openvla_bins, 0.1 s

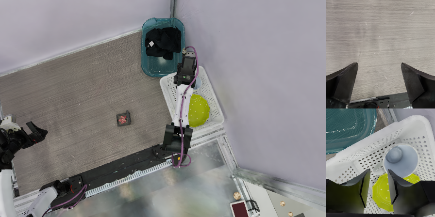R 113 -157 1021, 12 -33 94, 99 12 -8, 34. L -603 123 919, -5 -43 90, 93 -35 -11, 87. Camera 1107, 0 -20 -98

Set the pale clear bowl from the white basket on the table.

130 128 128 128 129 130 102 128 128 128 128 128 128 255
